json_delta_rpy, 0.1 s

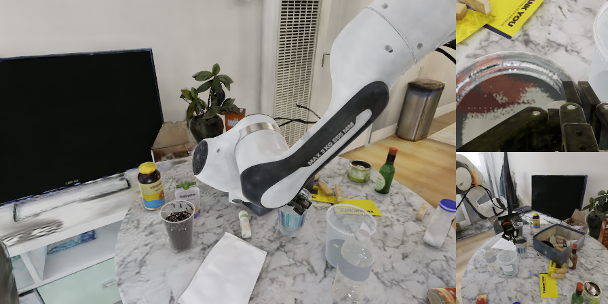R 535 87 153, -26 -76 -59, -94 34 -2, 6. Camera 267 612 584, 65 -61 -44, -69 -72 -2

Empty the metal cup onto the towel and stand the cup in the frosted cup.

{"arm": {"position": {"x": -0.1, "y": 0.1, "z": -0.5}, "grip": 0.00}}
